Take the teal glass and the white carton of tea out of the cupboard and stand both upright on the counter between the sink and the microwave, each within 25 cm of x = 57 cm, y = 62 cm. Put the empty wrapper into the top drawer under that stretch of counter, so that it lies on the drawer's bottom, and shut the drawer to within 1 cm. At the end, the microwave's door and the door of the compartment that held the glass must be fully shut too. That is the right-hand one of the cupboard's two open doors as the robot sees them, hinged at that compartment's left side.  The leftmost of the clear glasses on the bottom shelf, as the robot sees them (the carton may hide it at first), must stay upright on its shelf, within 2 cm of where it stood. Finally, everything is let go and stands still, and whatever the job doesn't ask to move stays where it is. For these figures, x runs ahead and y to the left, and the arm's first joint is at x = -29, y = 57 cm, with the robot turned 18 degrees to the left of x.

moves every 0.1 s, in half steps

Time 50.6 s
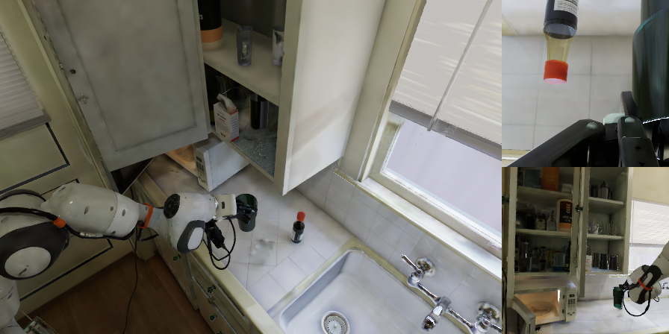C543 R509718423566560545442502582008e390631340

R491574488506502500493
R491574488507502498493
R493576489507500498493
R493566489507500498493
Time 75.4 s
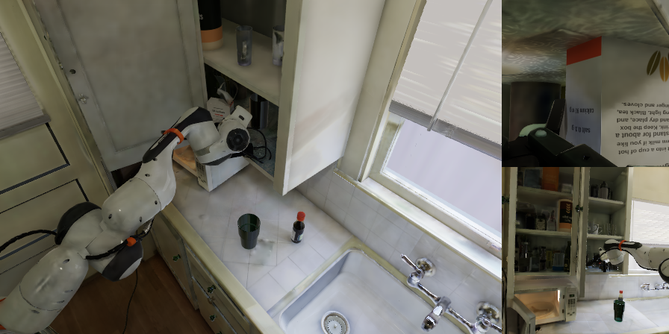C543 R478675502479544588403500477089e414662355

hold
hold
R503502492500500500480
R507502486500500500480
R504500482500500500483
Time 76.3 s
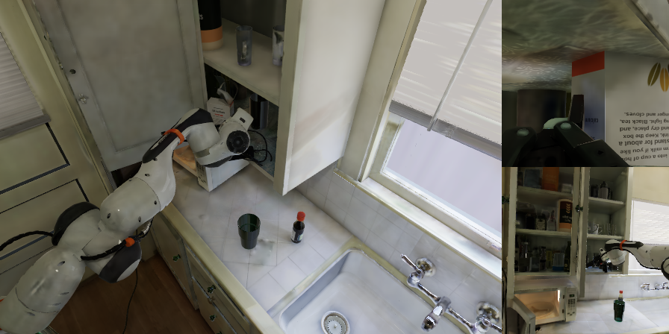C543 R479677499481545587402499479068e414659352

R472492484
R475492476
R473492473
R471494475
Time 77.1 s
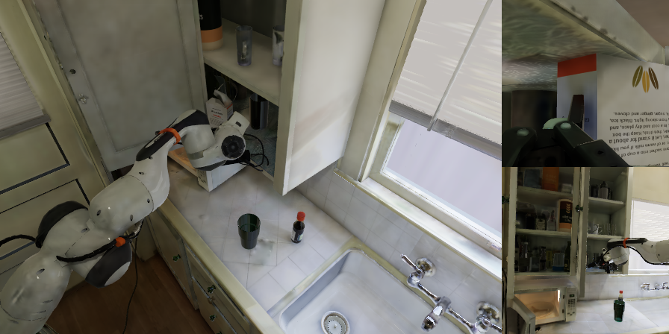C543 R476677493481545587402498479068e412650345

R491492478
R503492480503496497520
R509490482505496498520
R506490494504494499517
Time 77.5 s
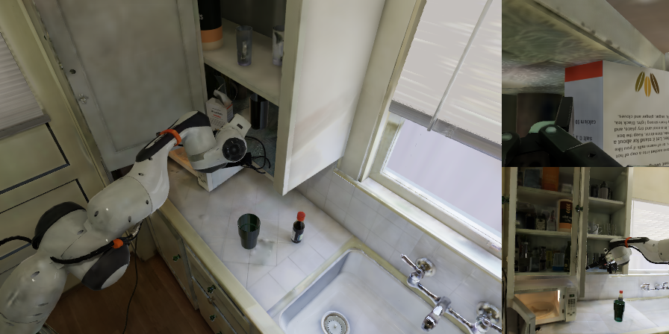C543 R478677490482546587402499480085e413649343

R502488505504494499508
R500486513504494499500
R500486519504492499500
R504486525504492499500
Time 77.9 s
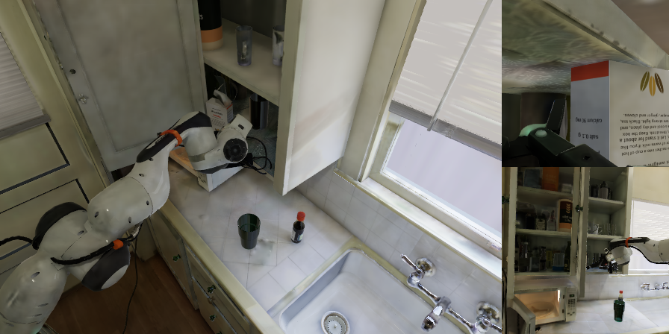C543 R479677490482545587402499480088e413649343

R507486528504492499500
R508490526504494499500
R505494523
R502494518
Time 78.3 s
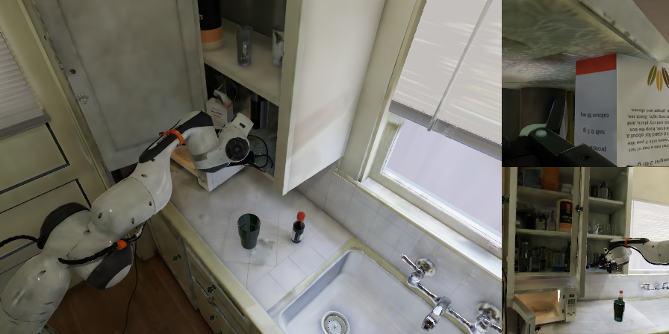C543 R480676492481544588402500479088e414651345

R501492515
R502492513
R502492513
R504492512
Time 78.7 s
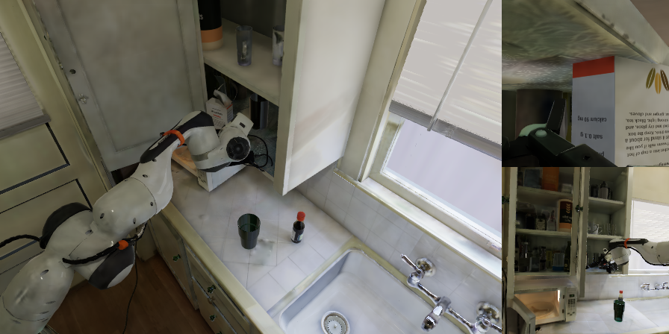C543 R479677492480544587402500478088e414652345

R506488508
R508486503
R506486500
R505490498
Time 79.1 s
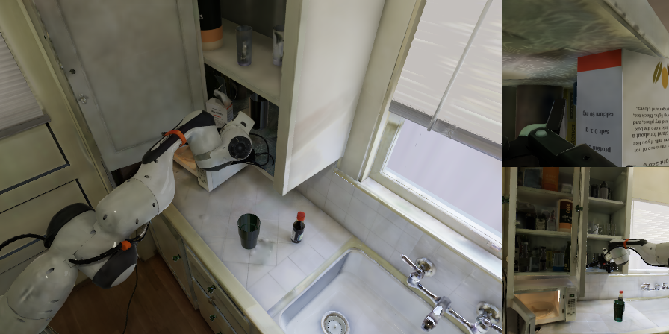C543 R480676494479543588403500477088e414654347

R501494498
hold
R498502499
R498504499
R499504497
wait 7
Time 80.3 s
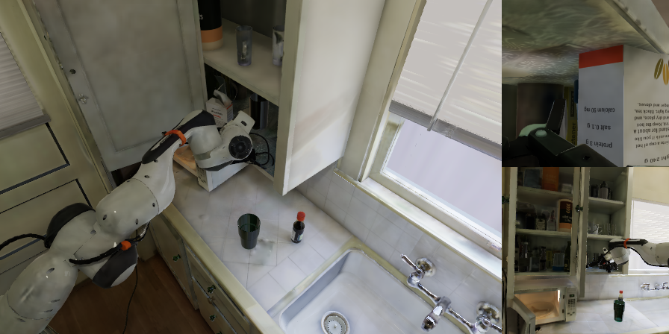C543 R480675494479543588403500477088e414655347

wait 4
R501498504
R502498513
R501498520
R501496528
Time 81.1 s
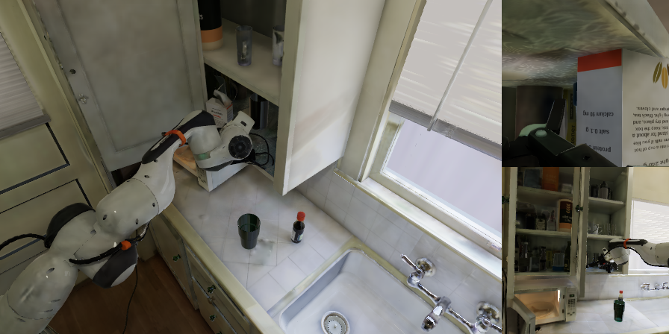C543 R480676494479544587403500477088e414655347

R501496532
R502494535
R502496535
R505496534
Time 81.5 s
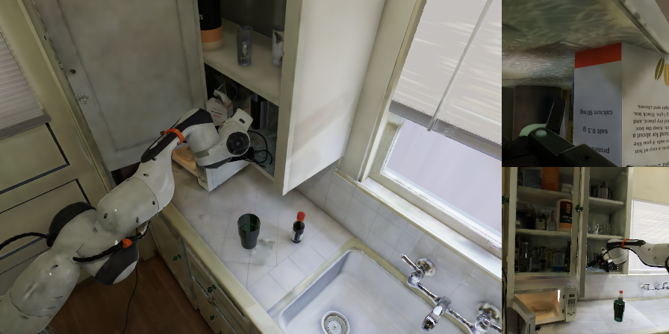C543 R479676497480545587403500477088e414657350

R504496531
R504496531
R501498528
R499498527
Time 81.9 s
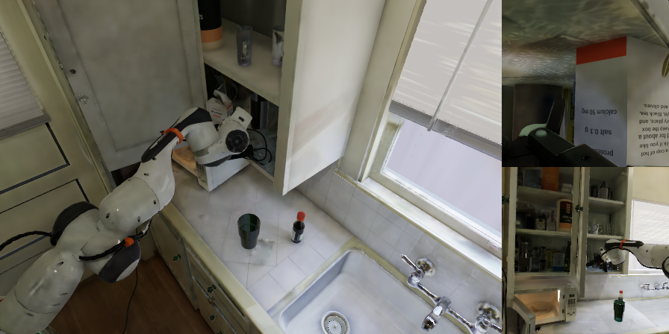C543 R478676500480544587402500478088e414659352

R498498525
R496498524
R496496522
R496498522
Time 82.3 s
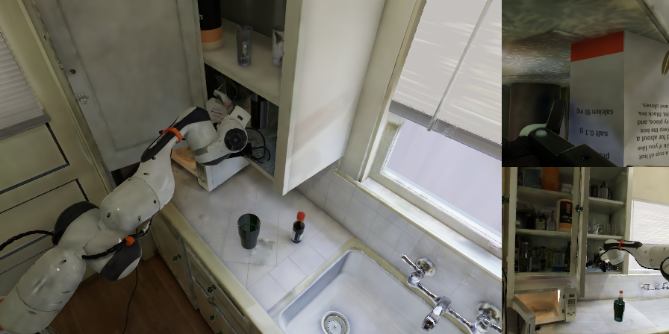C543 R477675502480544587403500478088e413660354

R498498518
R501498515
R502498511
R505498510
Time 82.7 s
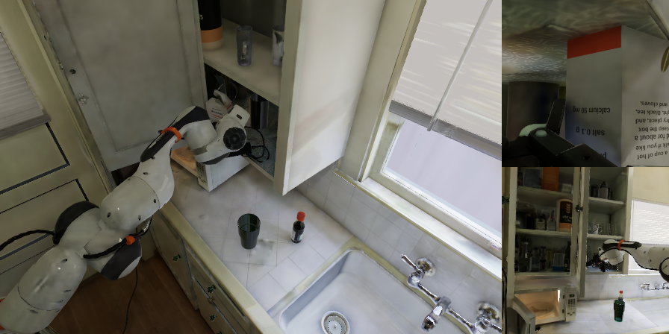C543 R476675503480544588403500478088e413661355

R506500508
R503500510
R506498508
R506490506
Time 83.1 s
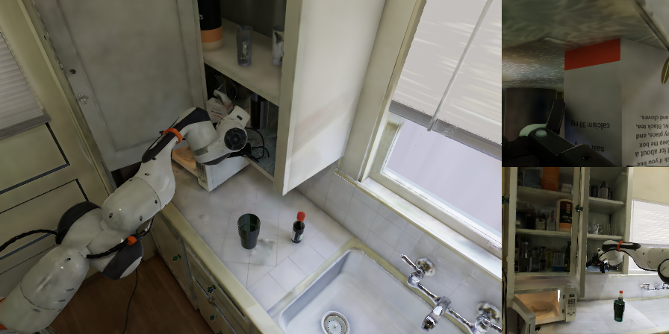C543 R476677504479544587403499477088e413663356

R508486503
R507484498
R505488498
R503494497
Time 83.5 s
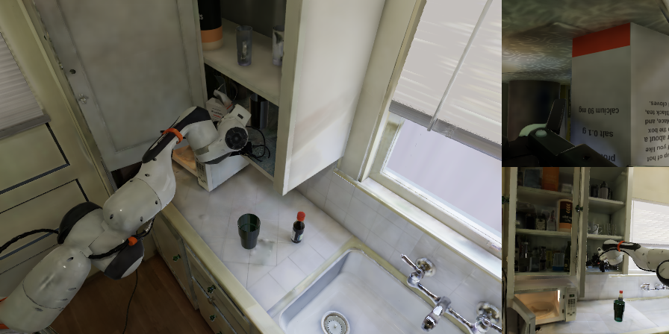C543 R477675504480543588403500477088e413665357

hold
hold
R498504499
R498504499
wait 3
R494502500
R492502499
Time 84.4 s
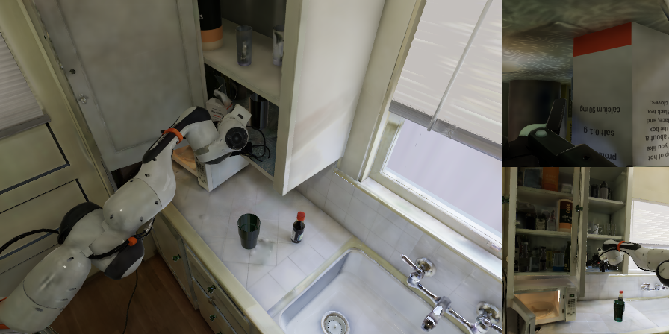C543 R477675504479543588403500477088e413665357

R492502499498500499460
R492500497498500499460
R494498498498500499460
R492498499500500500460
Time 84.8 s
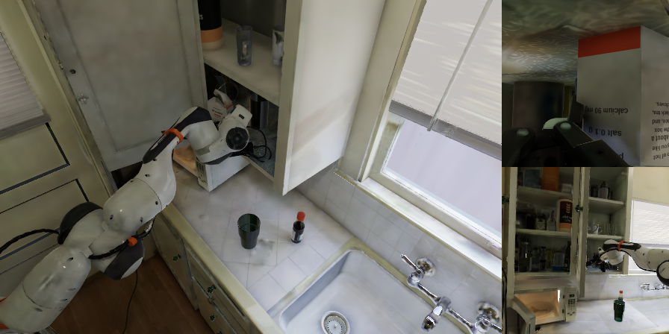C543 R479675503480544588402500478066e413664357

R483500507499498502460
R475500510499498502460
R475500510499498502460
R475502510499498502460
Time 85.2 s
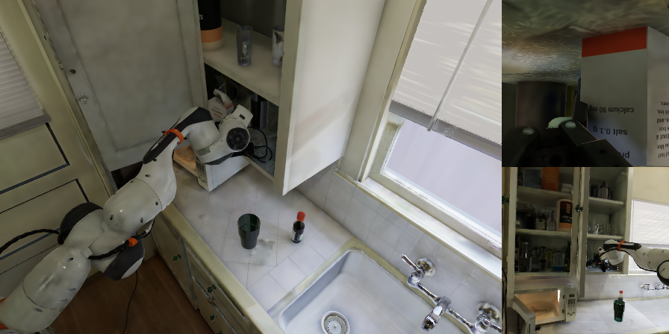C543 R479675503481544588402501478064e413664356

R475502510
R475502510
R475502510
R475502510
R478502503
R482500496
R486500486
R488500481
R490500475501498503460
R490500473501498503460
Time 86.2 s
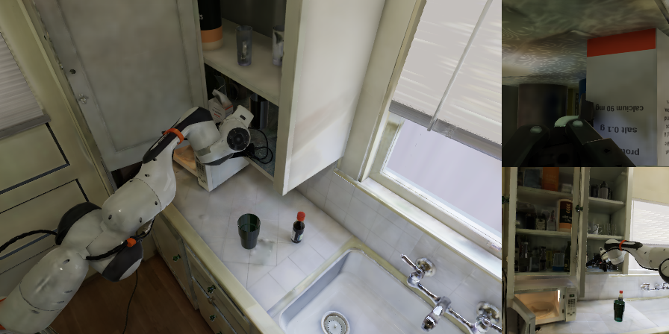C543 R480675500481545587402500478056e414662354

R493500472502498501460
R496500471502498501460
R501496468503498499460
R505494468503498499460
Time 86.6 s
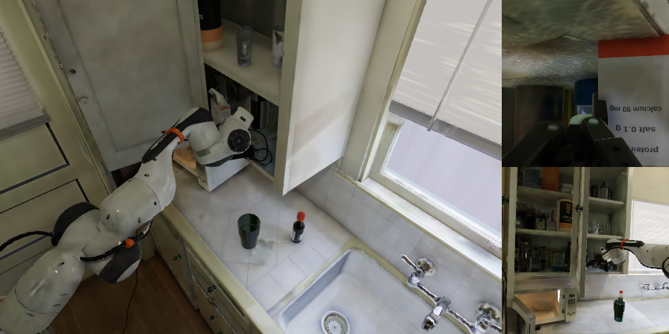C543 R479675498479545587403499478043e414659352

R506492470503500499460
R506482472504500499460
R503472474
R502472477
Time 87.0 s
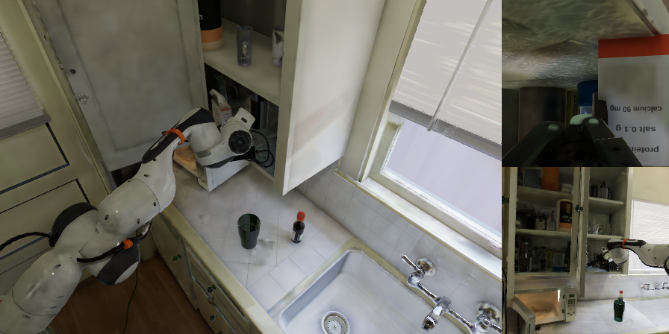C543 R480675496480546587402499478043e414657350

R498474482
R495476485
R493480489
R495480490
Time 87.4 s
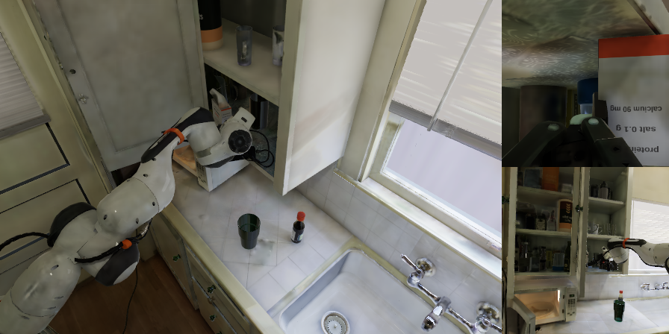C543 R480674495480546587402499478043e414657349

R498480489
R500482489
R501488492
R499494496
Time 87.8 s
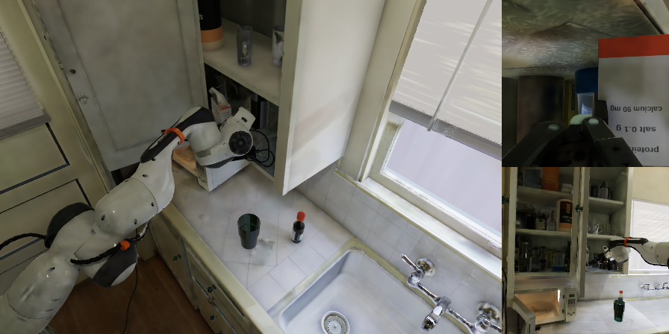C543 R480671493479544588403499477043e414655348

hold
R501502504
R502502505
R504500506
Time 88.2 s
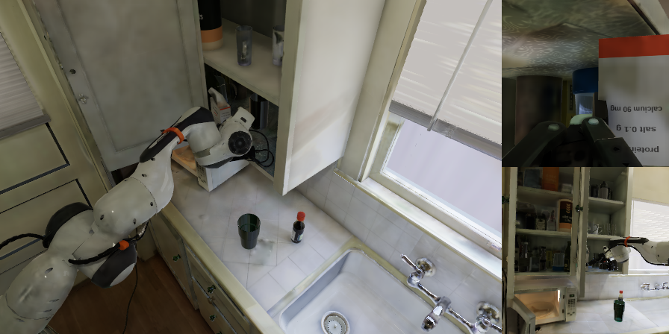C543 R480672493479544587403499477043e414654347

R505500504
R503498503
R503500503
R501500504
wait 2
R519486488496512499490
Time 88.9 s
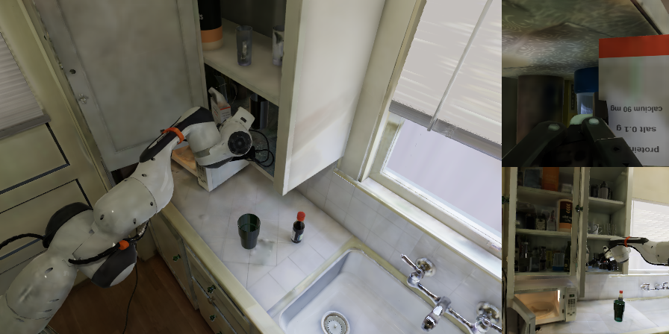C543 R480671493480544588402500478043e414653347

R539472474492524497490
R545464459487536500490
R538464448482544502490
R523468442480550503490
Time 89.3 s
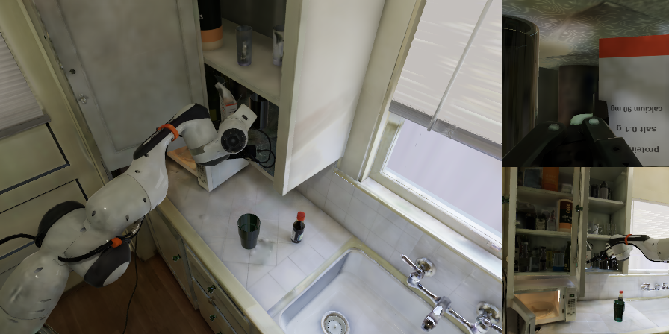C543 R487666491492544590400500491043e412650346

R511474440477552505490
R502482441475554504490
R500486441475554506490
R499488438476556506490
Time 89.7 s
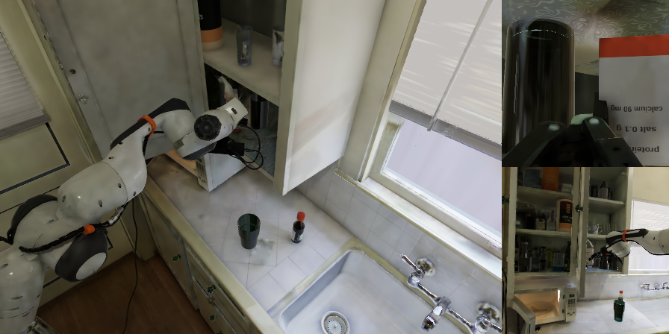C543 R489661486513551585401498516043e403640343

R499486438479556505490
R500488436481556506490
R498490435483556507490
R495494432485558505490
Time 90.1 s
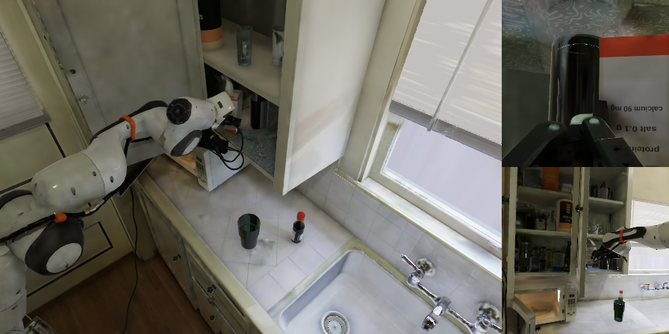C543 R489657479535559573410498544042e393633342

R493498430487558506490
R486510425490558505490
R480520419492556506490
R473538410494554504490
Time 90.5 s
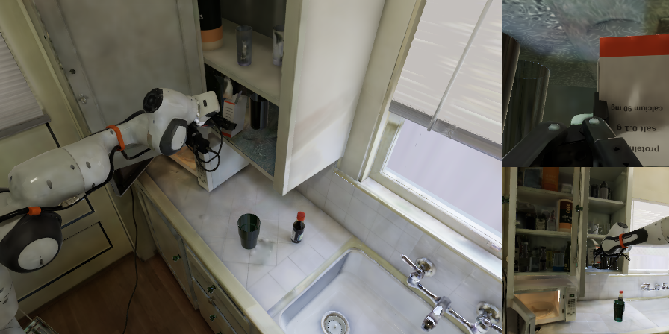C543 R487657472552563558426500567042e385629340

R467550403497552503490
R468548412497542503490
R463556413499538504490
R461560412499538502490
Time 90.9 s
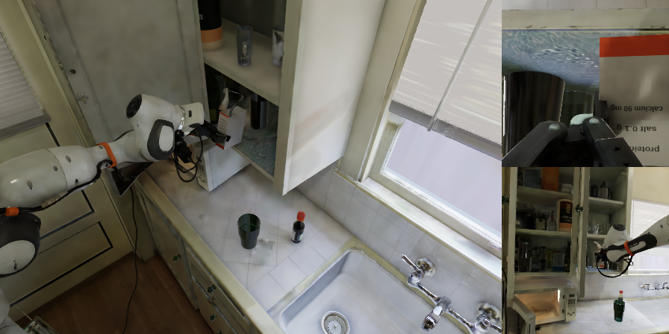C543 R483663463562563547439500579042e379625336

R463562414499538502490
R463572425497536501490
R464580434497532501490
R466586441498530499490
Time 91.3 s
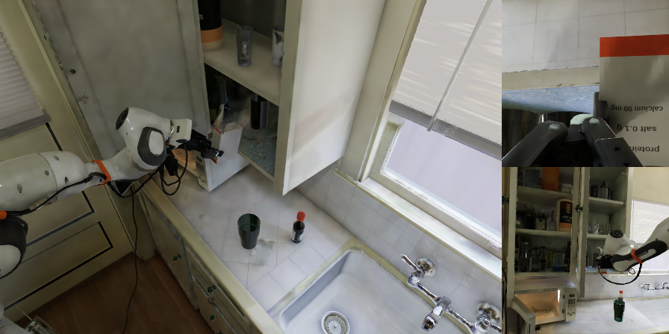C543 R477675455568563537454499589042e375622331

R477564451498522499490
R481564459497520497490
R485566465497518497490
R484576469498518495490
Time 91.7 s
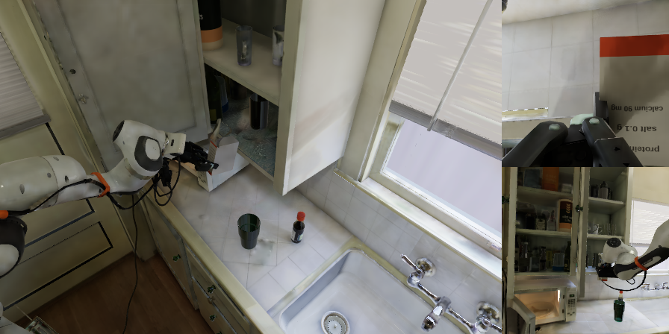C543 R474685452570564532460498591042e374622331

R488560474498516495490
R491566478498516495490
R492570480498516493490
R492582482498516493490
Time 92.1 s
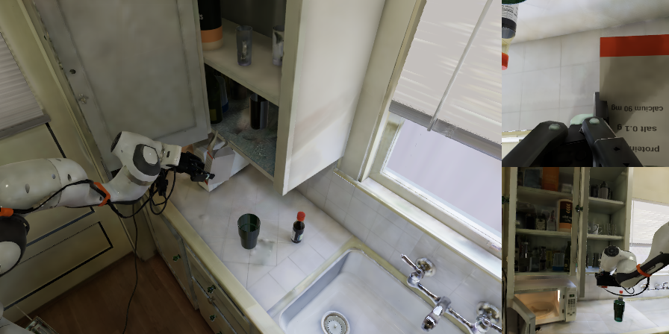C543 R470696450571564529464498593042e374622332

R497566486498514493490
R500568487496514492490
R502570488498514489490
R502580488498516489490
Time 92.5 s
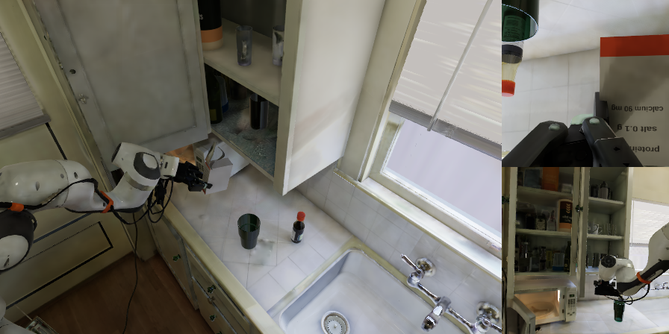C543 R466709450573563525469498595042e375624336

R504562489500514489490
R507566492500514487490
R510566495501512485490
R512578496500514483490
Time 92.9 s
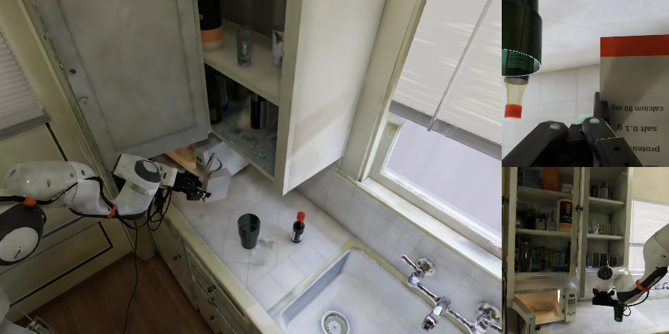C543 R465721449576562522473498596042e375626341

R514560497499512485490
R517564500499510485490
R522564504502510482490
R526572505504510478490
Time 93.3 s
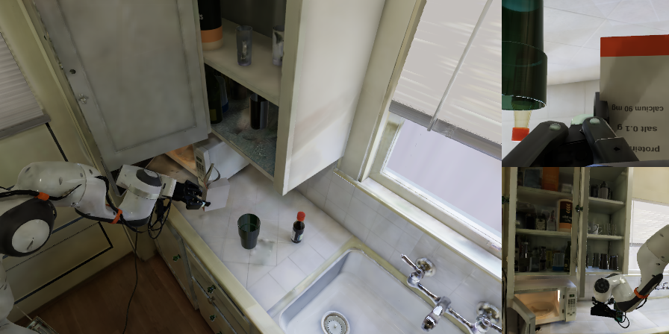C543 R464733448578559519476499597042e376630347

R527554508503510480490
R529558515503508480490
R533560520504508478490
R534568523505508474490
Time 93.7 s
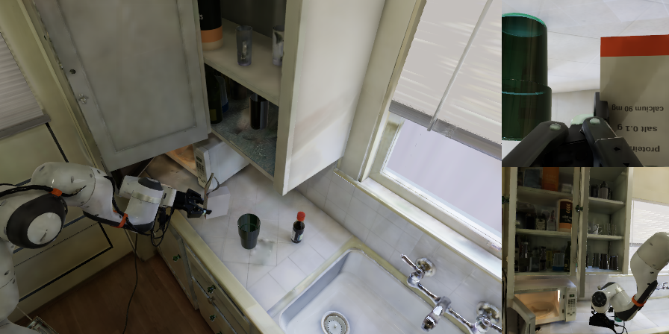C543 R464745448581556517480500598042e377635354

R533554520504506478490
R532552522504506478490
R532544524504504478490
R532536522504504478490
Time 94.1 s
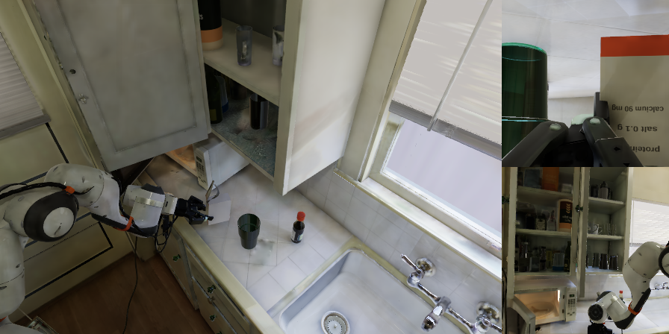C543 R465756449584552515483500598042e377642362

R531532522503502480490
R529520519504502482490
R526514518504502484490
R524508515504500484490e491530526
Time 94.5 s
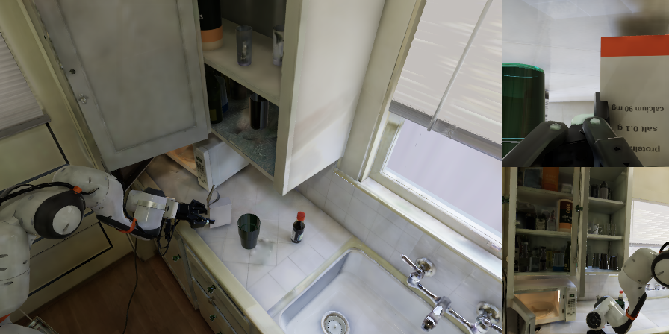C543 R466762450586549514484500599041e377646366

R522504514503500486490
R523504513503500486490
R521504514502500488490
R521508512502500488490
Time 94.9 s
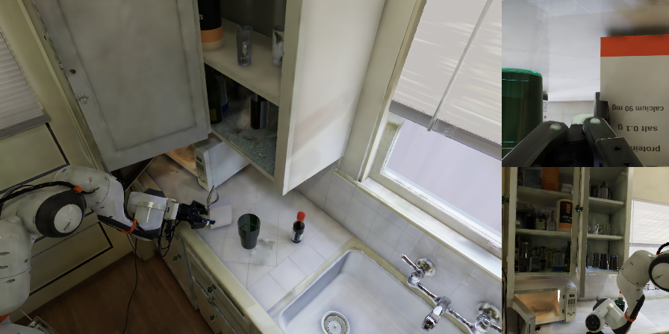C543 R466763451587548514484500599041e377648368

R520510509501500490490
R521510507501500490490
R521508506501500490490
R520506503501500490490
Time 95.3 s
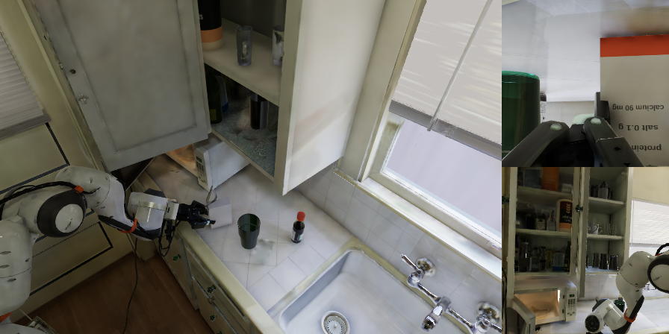C543 R466764451587548514484500599041e377649368

R520504503501500490490
R520504503501498490490
R520504503501498490490
R516504504501500492490
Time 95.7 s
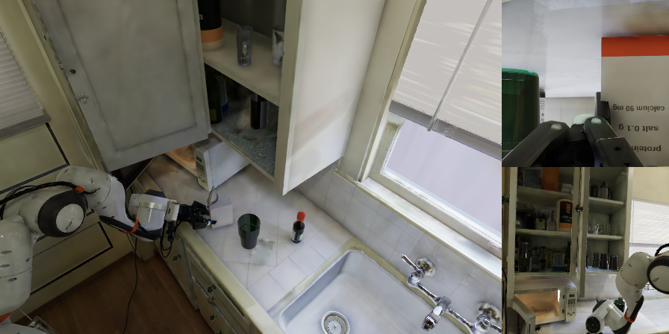C543 R468764451588545515483499599040e377650369

R511504504
R505504504
R501504503
R497504501
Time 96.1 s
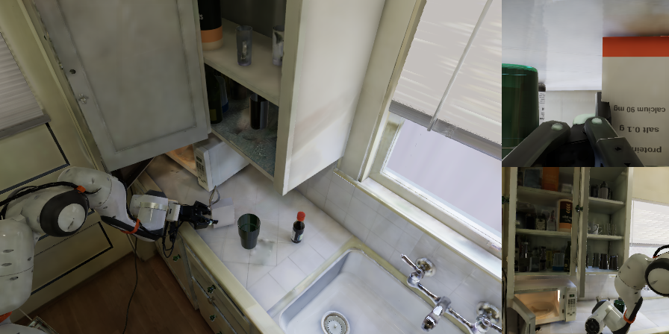C543 R469764452589543514484500599040e377651370

R496504499
R496504499
R496504499
R496504499
R496504499
R496504499
R496504499
R496504499499500502539
R496504499499500502539
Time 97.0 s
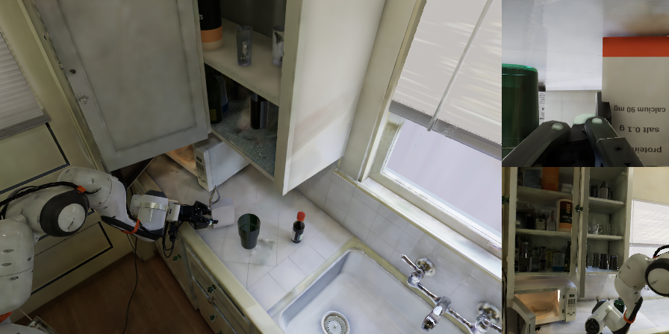C543 R469765452589543515484500599044e377651370

R496504499499500502539
R500496500500500500531
R501488503500500500521
R501484504500500500512
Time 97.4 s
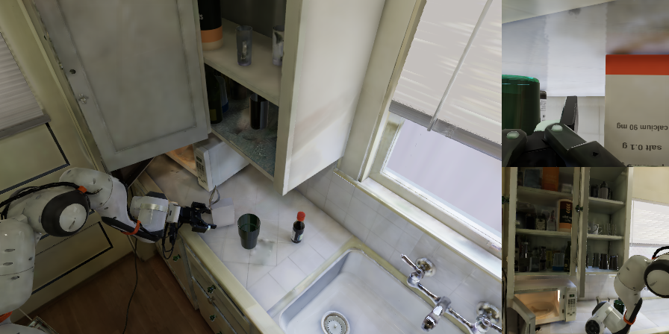C543 R469767451589544514484500599077e377652370

R501484504
R501486503
R500488500
R499492497
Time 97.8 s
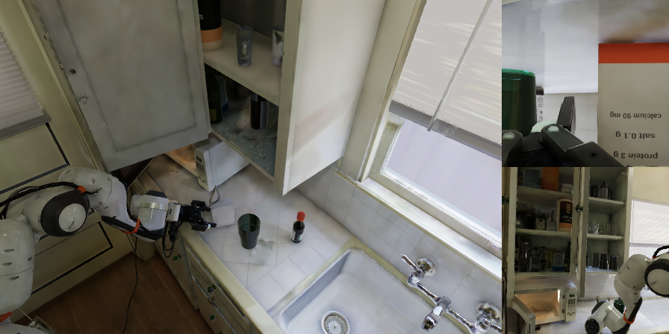C543 R469765452589543515484499599079e377652370

R499498496
R498502493
R498504493
R498504493
